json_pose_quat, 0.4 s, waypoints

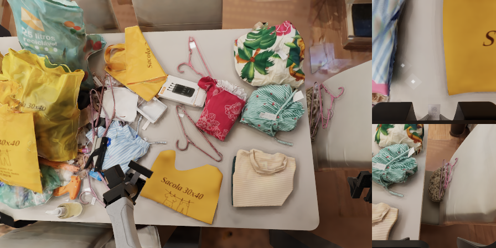R 336 -296 223, 71 1 -70, 3 -100 1, 74. L 266 501 56, 11 6 -99, -47 -88 -11, 14. Camera 319 195 1057, 24 8 -97, 1 -100 -8
{"right": {"position": [0.336, -0.296, 0.223], "rotation": [0.001, -0.923, -0.015, -0.385], "gripper": 0.074}, "left": {"position": [0.266, 0.501, 0.056], "rotation": [0.043, -0.968, 0.245, -0.044], "gripper": 0.014}}

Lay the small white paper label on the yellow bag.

{"right": {"rotation": [0.001, -0.923, -0.015, -0.384]}, "left": {"position": [0.294, 0.344, 0.062], "rotation": [0.006, -0.984, 0.178, -0.005], "gripper": 0.010}}
